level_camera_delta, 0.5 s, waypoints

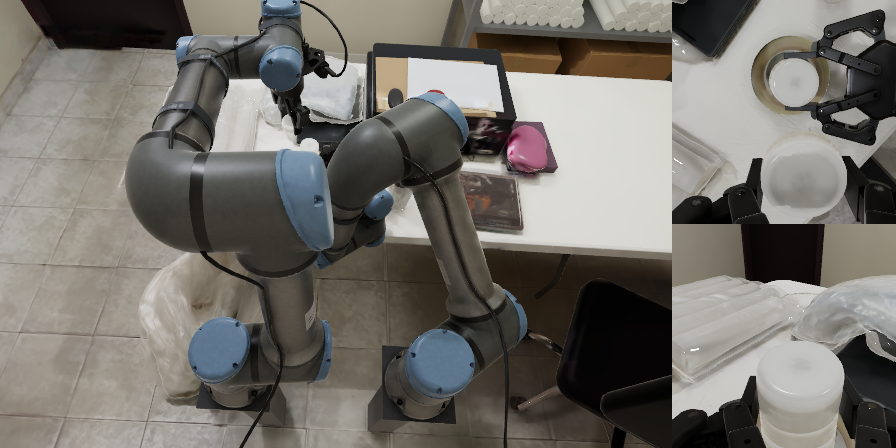R -54 871 777, -58 26 77, 80 0 60, 53. L -95 740 748, 0 100 0, 60 0 -80, 53. Camera 972, 2 85 52, 100 -2 0

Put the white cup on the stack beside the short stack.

R501499499499501500516 L517506503500500500484
